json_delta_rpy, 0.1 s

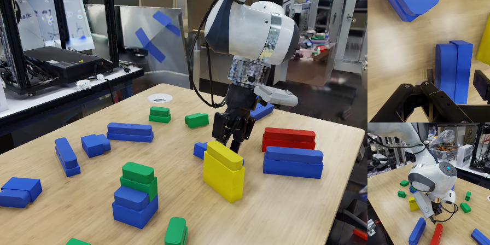R 428 -68 33, -1 36 -93, 2 93 36, 57. Camera 44 475 432, 63 -64 -44, -72 -70 0

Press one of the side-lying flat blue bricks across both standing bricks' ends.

{"arm": {"rotation": {"roll": 0.2, "pitch": 0.0, "yaw": 0.0}}}
